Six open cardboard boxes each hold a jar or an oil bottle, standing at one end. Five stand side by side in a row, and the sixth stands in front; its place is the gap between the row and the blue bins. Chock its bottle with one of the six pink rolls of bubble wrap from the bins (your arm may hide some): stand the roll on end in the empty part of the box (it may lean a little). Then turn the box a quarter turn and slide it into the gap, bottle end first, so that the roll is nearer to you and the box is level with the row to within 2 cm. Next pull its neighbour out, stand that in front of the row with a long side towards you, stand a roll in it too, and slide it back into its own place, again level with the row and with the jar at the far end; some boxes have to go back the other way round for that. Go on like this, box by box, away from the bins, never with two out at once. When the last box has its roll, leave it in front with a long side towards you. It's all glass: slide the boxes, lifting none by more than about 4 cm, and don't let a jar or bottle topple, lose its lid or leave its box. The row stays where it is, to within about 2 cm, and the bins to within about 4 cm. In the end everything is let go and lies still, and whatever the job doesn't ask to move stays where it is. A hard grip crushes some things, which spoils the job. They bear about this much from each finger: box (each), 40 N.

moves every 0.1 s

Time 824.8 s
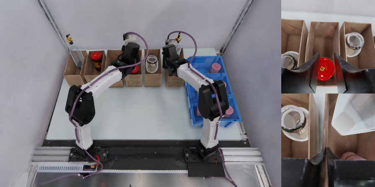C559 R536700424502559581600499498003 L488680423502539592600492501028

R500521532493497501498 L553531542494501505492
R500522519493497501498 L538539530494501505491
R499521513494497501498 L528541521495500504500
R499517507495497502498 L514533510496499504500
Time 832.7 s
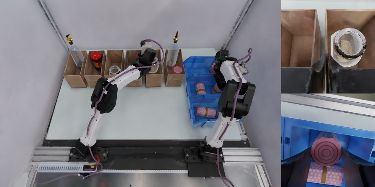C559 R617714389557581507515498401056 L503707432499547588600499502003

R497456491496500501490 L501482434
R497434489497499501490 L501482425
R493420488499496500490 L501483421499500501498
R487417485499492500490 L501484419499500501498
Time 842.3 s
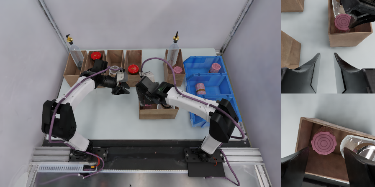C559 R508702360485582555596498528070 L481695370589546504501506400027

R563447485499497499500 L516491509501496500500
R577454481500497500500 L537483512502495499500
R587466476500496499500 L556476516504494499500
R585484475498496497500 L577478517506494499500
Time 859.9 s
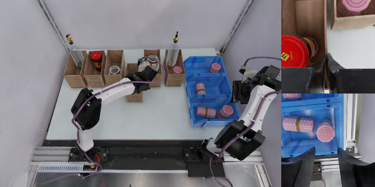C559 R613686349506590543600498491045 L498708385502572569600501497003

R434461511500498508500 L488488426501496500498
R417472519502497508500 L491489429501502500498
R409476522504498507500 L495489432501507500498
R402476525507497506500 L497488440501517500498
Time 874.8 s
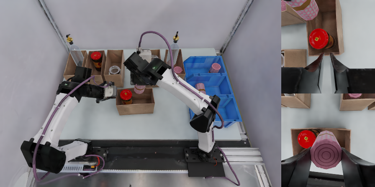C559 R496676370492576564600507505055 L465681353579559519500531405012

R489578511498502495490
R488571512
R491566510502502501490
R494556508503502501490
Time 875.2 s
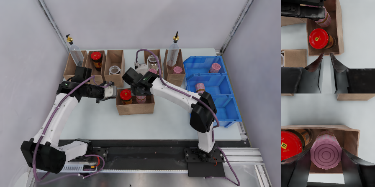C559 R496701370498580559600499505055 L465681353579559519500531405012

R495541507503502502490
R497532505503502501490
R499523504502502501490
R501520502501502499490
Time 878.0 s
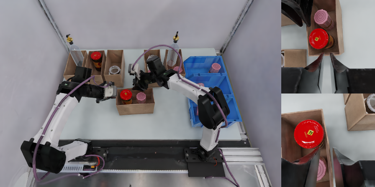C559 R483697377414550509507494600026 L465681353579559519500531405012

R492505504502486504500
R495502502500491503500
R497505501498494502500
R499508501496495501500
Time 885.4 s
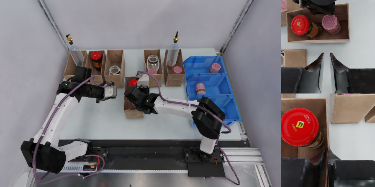C559 R498705375502547588600497500003 L465681353579559519500531405012

hold
hold
hold
R501498500
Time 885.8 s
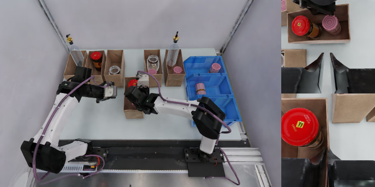C559 R497705375501548588600498500003 L465681353579559519500531405012

R501498500
R499497504
R498495507501499500498
R496494516
R496495524501498500498
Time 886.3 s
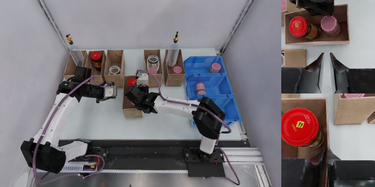C559 R496702375499547588600500501003 L465681353579559519500531405012

R495496539
R496500553
R496505567499498497498
R496510573498497496498
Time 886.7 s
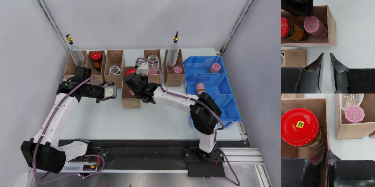C559 R495697390499546589600502500003 L465681353579559519500531405012

R497513576496496496498
R498512577496496496498
R499513574495496496498
R502516571494496496498
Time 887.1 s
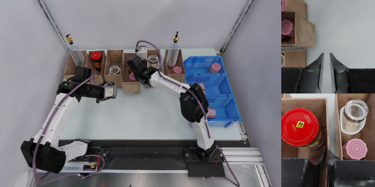C559 R495695415500546589600502498003 L465681353579559519500531405012

R503523560493496496498
R504530551492496495498
R503537534492496495498
R501541523492496495498
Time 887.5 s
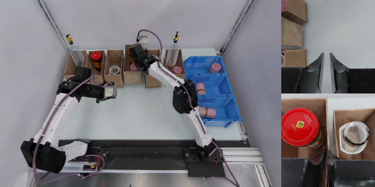C559 R496698431502548588600502497003 L465681353579559519500531405012

R500539511492496496498
R500534507494496497498
R498526505496496498498
R497519505498496499498
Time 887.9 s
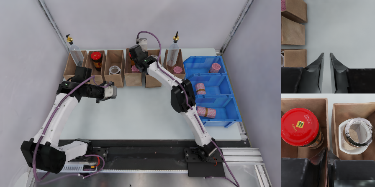C559 R497704432503553585600499497003 L465681353579559519500531405011

R497517505498497500498
R498517505498497500498
R498516505498497500514 L500499500
R497516505498497500505 L500499501500499500500
R498511505499497500507 L499496507499494500500
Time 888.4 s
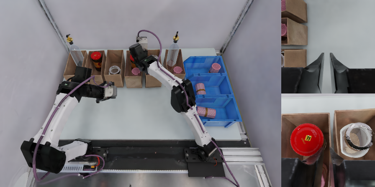C559 R496700434501548588600503497010 L465681353579559519500530405011

R501517499496496498500 L498493513498490500500
R502510493495496497500 L497487529495478500500
R505501489494496496500 L496480544494468500500
R508487487495497496500 L497476563491455498500
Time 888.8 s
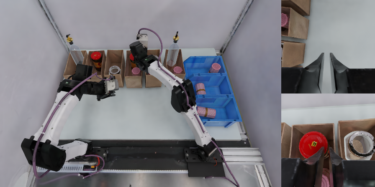C559 R494695437498543590600508498010 L464680358574562528517523404011

R509472487497497498500 L496476575489445497500
R517470484497500499500 L496486583487437496504
R525477481495502499500 L495494585485433496500
R549498473488507498513 L495503585485432496505
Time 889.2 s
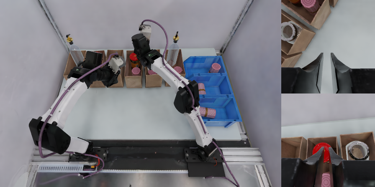C559 R495674435495532595598518499012 L465680379552570549563508423015

R571521468482512497513 L494507583486432496500
R596545462474518495522 L495516580487435497500
R611554457471522495513 L496525574487438497500
R616559454469523495521 L495533559488448498500
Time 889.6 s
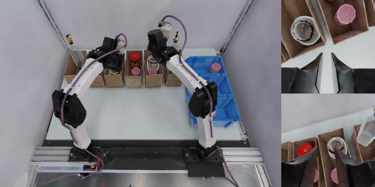C559 R521669429509539592595524480036 L467688404521580557595498468017

R617562450467523496513 L495537546489457500500
R614566456467522497518 L495528528493471501500
R612571460466522498510 L497515519497481501500
R609578468466521500512 L497502510500489501500
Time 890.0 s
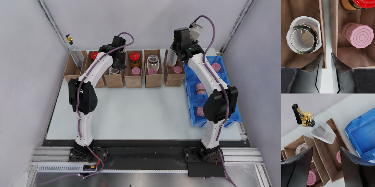C559 R557670424530549582584526453056 L467701413506586550600496495017

R606583473465520502506 L498494507503493501500
R603585477465519504509 L498491507504496501500
R601588481464519506505 L498492506503497502500
R589590485465517507507 L498492505503497502500
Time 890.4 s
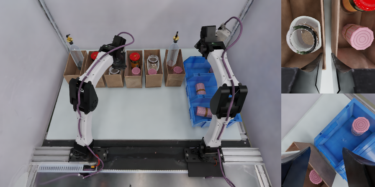C559 R593678425547559566568524430065 L467701413505586550600496497017

R578589484466515508500 L498492506504497502500
R554584479468510507505 L498494505504497502500
R535576478471507507500 L499494505503498501500
R513566475474502506500 L500494505503499501500
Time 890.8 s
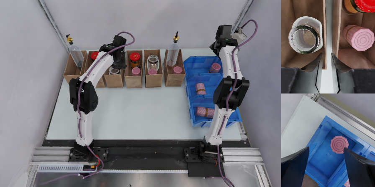C559 R615688428554566552555519419070 L466700414503586552600497499017

R499558474476499506500 L500495504
R493553473477498506500 L500498503
R493551473477497506500
R493551474477497506500
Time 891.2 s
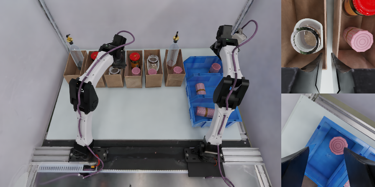C559 R615689428554567551554519418070 L466699414502585553600498500017

R493552474478497505500
R493551475478498505500
R494540476482498504500
R496527477485499503500
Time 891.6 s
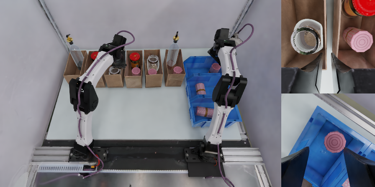C559 R614699425550575543555511417070 L466699415502585553600498500017

R497515481490499501500
R499507487493499500500
R500503492496500500500
R500498496 L500502499
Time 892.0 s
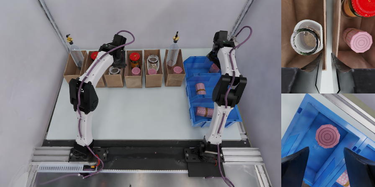C559 R613702421549579537556505417070 L466699415502584554600498500017

R501496499 L500501499
R501495502 L500502499
R501495502 L500502499
R501495503 L500501499
R501495503 L500502499
R501495503 L500502499
R501495503 L500501499
R501495503
R501495502 L500501499
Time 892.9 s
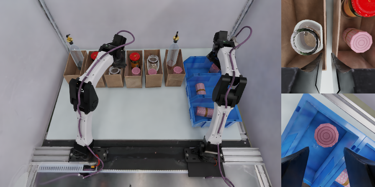C559 R613702421549579537556505417070 L466699415502584554600498499017

R501496502
R501497502
R501497502
R502501504501499499500 L499510499498500500500
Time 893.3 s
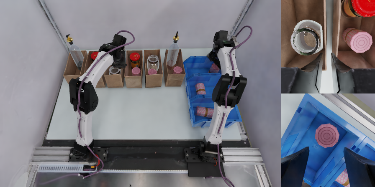C559 R613702421549579537556505417070 L466699415502584554600498500017

R503506506500497499500 L498519499496499501500
R506516509499495499500 L498532498493499502500
R509527511497493500500 L498541499492499503500
R512537511494493501500 L498532500494500502496
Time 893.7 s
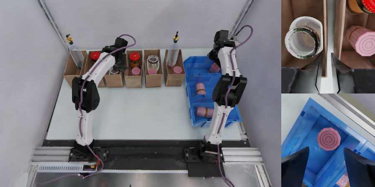C559 R614702423549578540558505418070 L466708414500588547600500500016

R512547510492493502500 L498518500497500501500
R508542508492493502500 L499502502500500500495
R504531507495494502500 L500496503
R500515506498495501500 L500496502
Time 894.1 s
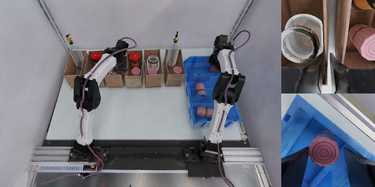C559 R617714424547581535560499420070 L466711413499589545600501499012

R499507506500497501500 L500496503
R499506505500498501494 L500496502
R499507504500498501494 L500496502
R499509503499498502475 L500496501501499499489
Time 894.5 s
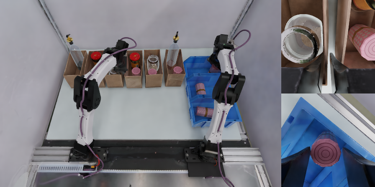C559 R618713425547581536561500421062 L466711414499589545600501499009

R498510502499498502479 L500495501501499499489
R498507500498498502485 L500491498502499499494
R498504499498499502488 L500488496
R498493497499499501488 L500484487503499499500
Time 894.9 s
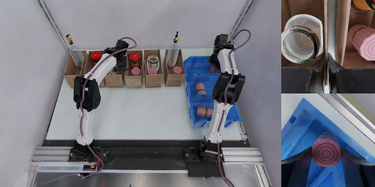C559 R618713425546581537562500422057 L466711414499589545600501499003

R498481494500499501488 L499480479504499498500
R497461490503500500490 L499478462504498498498
R497441488506500500490 L499477449503498499498
R493420484512499499490 L501477439503498499498
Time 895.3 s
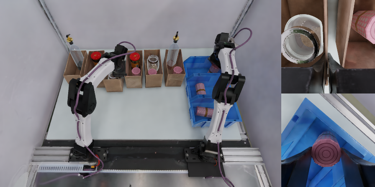C559 R617709425545581537563501422057 L465711402500590544600500500003

R489399481517499498490 L500477436505498499498
R475394473520497498490 L497479435505497499498
R462403467519495498490 L495481435506496500498
R441434456511491500490 L494482436507497500498
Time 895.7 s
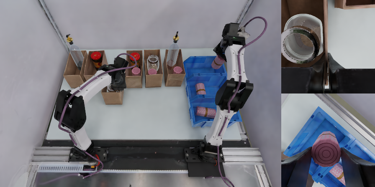C559 R613681418546572552565513425057 L466710378501591541600499498003

R423459454506488502490 L494484436507498501498
R410480451501486503490 L495485439507503501498
R408489447498486504490 L496487443507507501498
R410491442497487504490 L495490449506516502498
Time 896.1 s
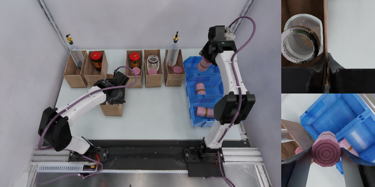C559 R585673405534572560577516438057 L467708358507590543599497490003

R413492438496488503490 L494493453505524503498
R416491437496489502490 L494494463504534503498
R418491437496490501490 L495495469504543502498
R420491438497490501490 L494496476503549502498
